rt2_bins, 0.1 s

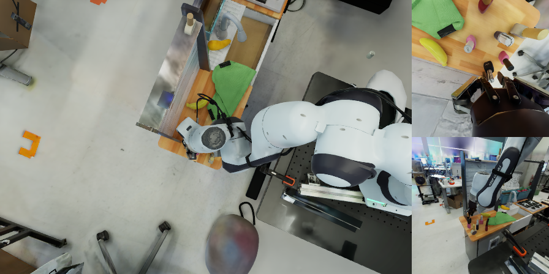R 667 158 73, 26 13 -96, -44 90 0, 36. Camera 584 162 1259, 2 -5 -100, -91 -42 0

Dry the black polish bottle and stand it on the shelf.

0 128 128 128 128 128 128 147
